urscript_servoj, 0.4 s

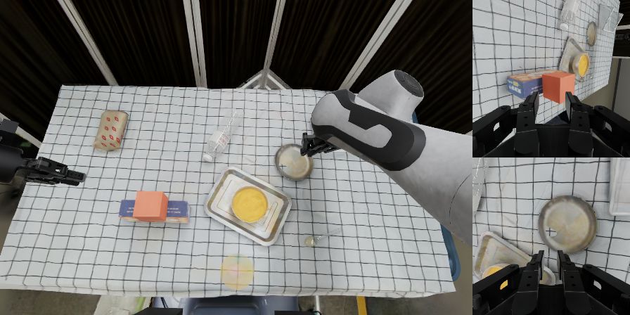R joints -3 12 2 -126 24 135 -65, 546 -210 151, -1 29 -96, 3 -96 -29, 18. L joints 4 5 35 -127 -38 95 9, 407 390 240, 1 -73 -68, 2 -68 73, 35. Camera 226 23 843, 39 -3 -92, 3 -100 4
servoj([-0.0538, 0.2115, 0.0373, -2.1993, 0.4126, 2.3544, -1.1307]) # right
rq_move(201) # right
servoj([0.0726, 0.0808, 0.6056, -2.2098, -0.6574, 1.6513, 0.1538]) # left
rq_move(151) # left

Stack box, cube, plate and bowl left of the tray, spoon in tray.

servoj([-0.1359, 0.3247, 0.0171, -2.0977, 0.4652, 2.3182, -1.2634]) # right
rq_move(202) # right
